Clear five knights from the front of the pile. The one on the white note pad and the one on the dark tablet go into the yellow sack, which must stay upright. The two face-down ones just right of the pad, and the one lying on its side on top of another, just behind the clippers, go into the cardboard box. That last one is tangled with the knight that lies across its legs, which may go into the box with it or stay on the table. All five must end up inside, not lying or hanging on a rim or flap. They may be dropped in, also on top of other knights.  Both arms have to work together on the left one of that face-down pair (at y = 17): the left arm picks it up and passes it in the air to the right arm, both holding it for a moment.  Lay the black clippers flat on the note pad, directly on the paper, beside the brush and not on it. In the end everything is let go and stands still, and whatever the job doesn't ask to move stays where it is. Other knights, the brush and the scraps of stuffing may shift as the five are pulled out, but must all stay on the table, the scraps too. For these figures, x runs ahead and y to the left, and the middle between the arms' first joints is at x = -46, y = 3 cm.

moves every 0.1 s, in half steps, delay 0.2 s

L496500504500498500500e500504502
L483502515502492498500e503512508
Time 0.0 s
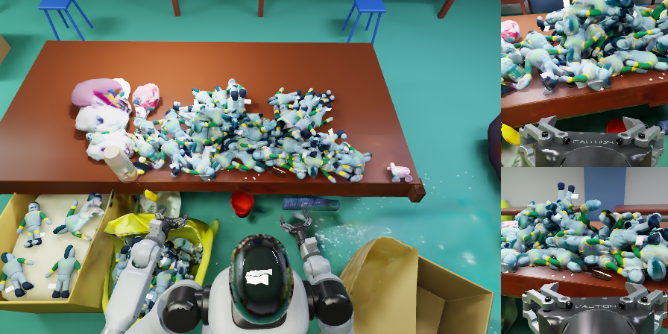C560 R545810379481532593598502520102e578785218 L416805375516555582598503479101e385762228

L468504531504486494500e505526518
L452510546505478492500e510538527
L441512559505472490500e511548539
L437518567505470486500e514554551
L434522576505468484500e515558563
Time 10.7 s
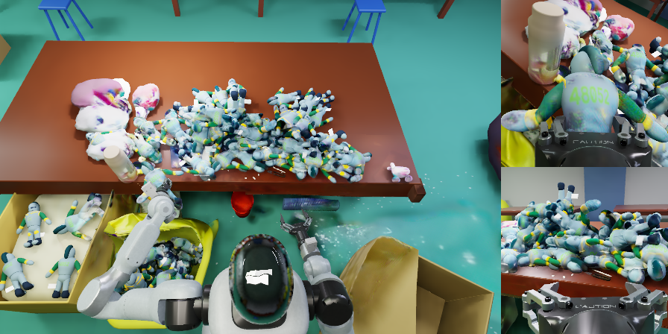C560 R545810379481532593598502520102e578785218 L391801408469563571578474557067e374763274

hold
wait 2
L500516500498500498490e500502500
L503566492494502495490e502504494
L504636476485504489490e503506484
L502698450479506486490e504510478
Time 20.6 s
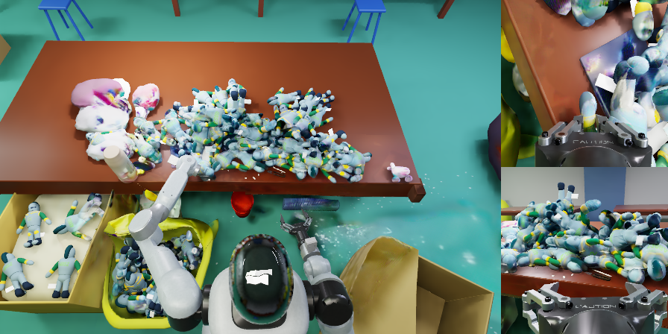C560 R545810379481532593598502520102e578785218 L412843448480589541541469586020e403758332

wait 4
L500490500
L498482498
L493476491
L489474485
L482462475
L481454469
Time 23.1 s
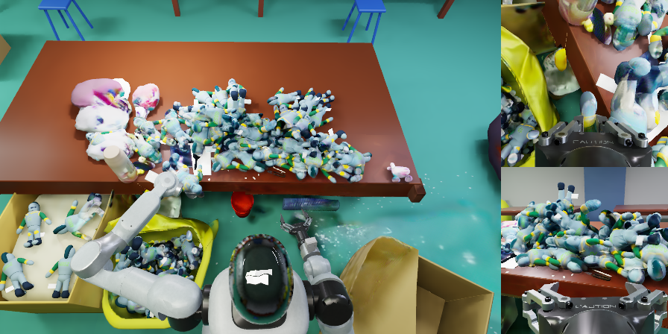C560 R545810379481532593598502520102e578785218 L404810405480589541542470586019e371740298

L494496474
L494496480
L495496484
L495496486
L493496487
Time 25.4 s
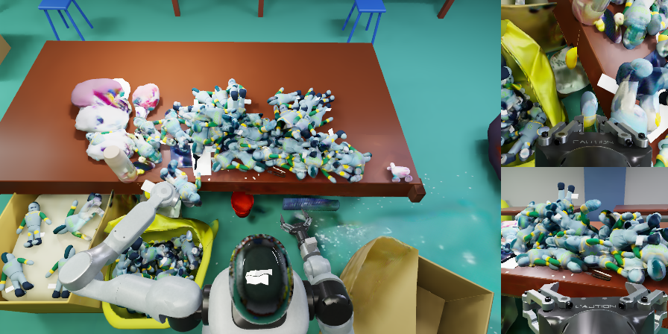C560 R545810379481532593598502520102e578785218 L402810396480588542542469585018e368737289

L466612481500496500490e501516490
L458628471500496502490e501518488
L450642456500496504490e501520486
L447650440502498506490e501520484
L442652424503502508490e503522482
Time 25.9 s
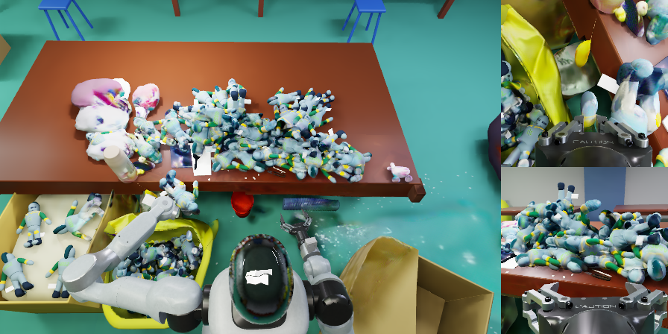C560 R545810379481532593598502520102e578785218 L394839391478587545539466585018e368741286

L440646407501504510490e502522480
L439636395501506510490e502520478
L445624386501512510490e502518478
L448610378499514510490e502516478
L456592377499516510490e502514480
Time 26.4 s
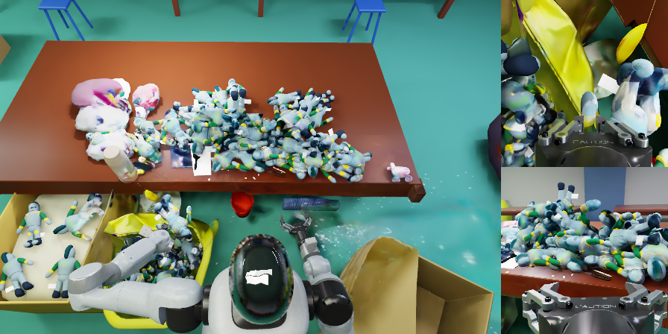C560 R545810379481532593598502520102e578785218 L381871372475583549545465582018e368746281

L465574384501516508490e502514480
L475560392498516506490e503512482
L483544411498514506490e501510486
L491530435500512504490e501508490
L497518460500508500490e502504494
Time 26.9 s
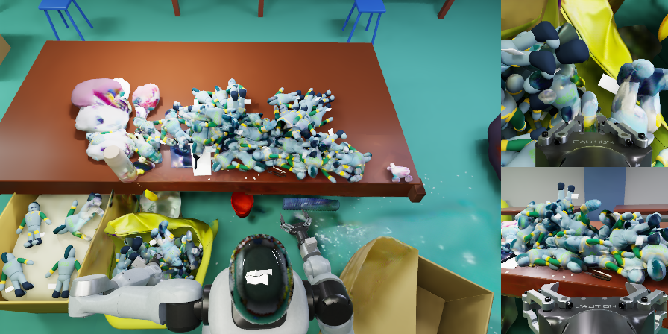C560 R545810379481532593598502520102e578785218 L372890343476581553559468575018e368748276

L499508482e500502498
L502502496
L502502496
L502502496
hold
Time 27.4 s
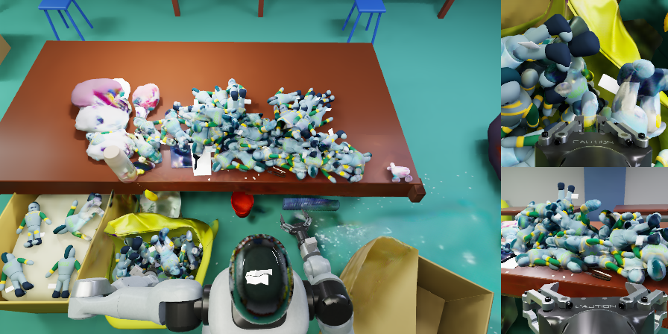C560 R545810379481532593598502520102e578785218 L371893336478581554562469572018e368749275

hold
L502502498500500500540
L500502500500500500540
L500500500500500500534
L500500500500500500515
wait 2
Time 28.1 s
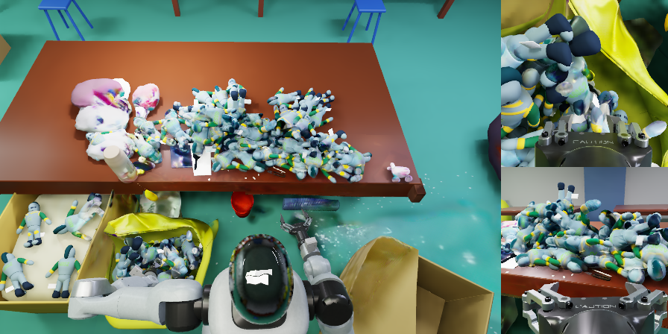C560 R545810379481532593598502520102e578785218 L370893336478581554562469572055e368749275

hold
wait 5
L507500507e500502502
L523496530504508500500e503504508
L545488565510518497500e503508516
L566480591516526495500e506510522
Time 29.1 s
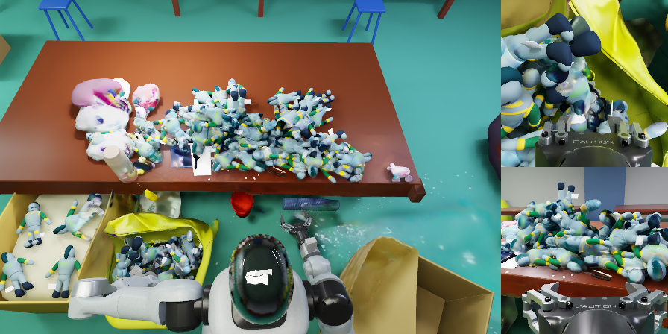C560 R545810379481532593598502520102e578785218 L371893337478581555563469571057e369750275

L583470614520534496500e508512529
L603460628522542496500e511514537
L622446641524548496500e512512545
L632432644528552500500e514510553
L646420643530558502500e517506561
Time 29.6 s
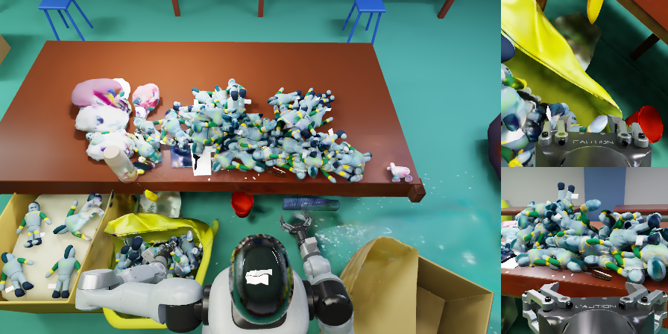C560 R545810379481532593598502520102e578785218 L397884368505569572581455538057e371752284

L655412632531562506500e519500567
L654404620531566510500e522494572
L653400602531568514500e524484576
L640400589532568520500e524476578
L630406572530568526500e526468578
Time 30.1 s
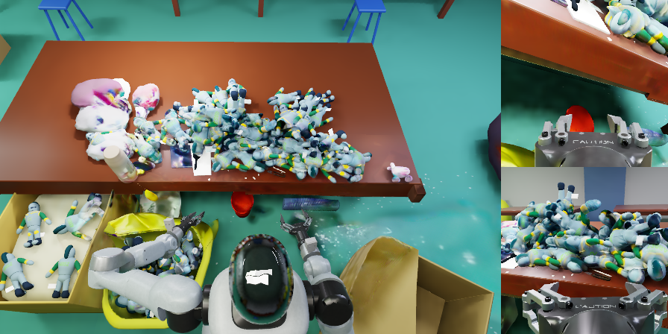C560 R545810379481532593598502520102e578785218 L438859401547549573587459472057e376751301

L611412561531566532500e528458576
L591418553529564536500e530450572
L566428549529560540500e530442568
L542434549528554544500e531436562
L520442547526548548500e530432552
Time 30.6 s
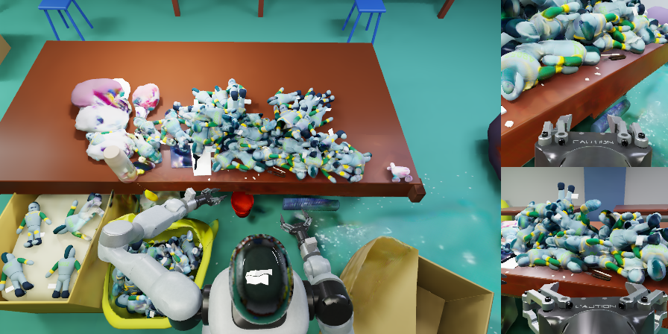C560 R545810379481532593598502520102e578785218 L467837415571551549558497419057e383740320

L500440550526542546500e528432544
L486444551524536546500e527432538
L474446554522528544500e527436530
L470444551519524539500e524440524
L466452545517518535500e519448516
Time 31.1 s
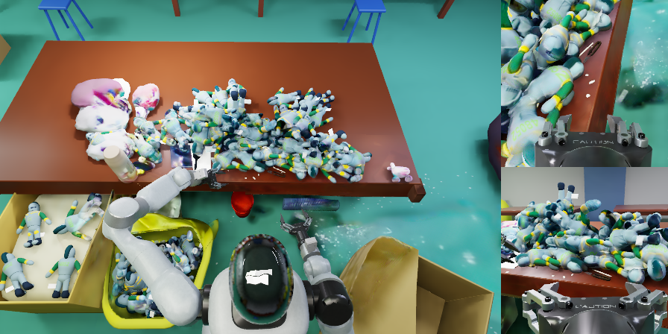C560 R545810379481532593598502520102e578785218 L468824426562569537521531407057e390725331

L467458541514512529500e517458513
L478468530510508521500e513470509
L486480519505504514500e508484505
L493494507e502494502
L496498502
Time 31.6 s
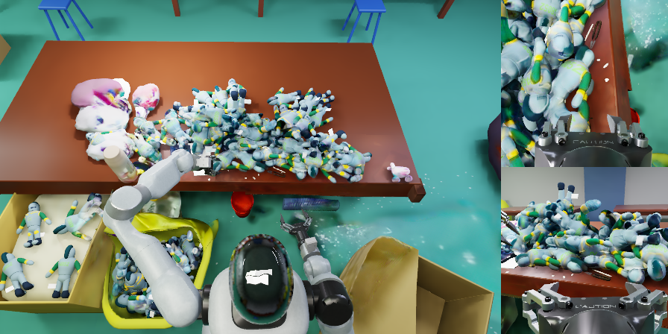C560 R545810379481532593598502520102e578785218 L462813435547579538498545411057e395714335

L498498502
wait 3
R501504510501498492460
R501506518503496486460
R505512532506492477460e550512542
R505516542508490469468e557514556
